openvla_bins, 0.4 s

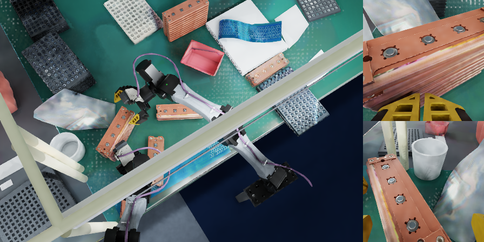R -214 -37 1264, -79 58 17, -56 -81 18, 92. L -226 110 1273, -55 -56 62, 80 -57 19, 0. Camera 1349, 0 -29 -96

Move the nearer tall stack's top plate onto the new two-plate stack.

128 128 128 128 127 129 255 128 128 128 128 128 128 0
